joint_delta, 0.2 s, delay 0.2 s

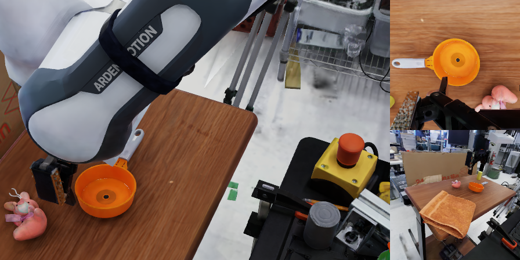R joints 13 19 -8 -124 -3 142 3, 562 35 112, 0 -7 -100, -7 100 -7, 88. Camera 222 406 755, 28 -59 -75, -90 -43 0

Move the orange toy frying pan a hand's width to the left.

done
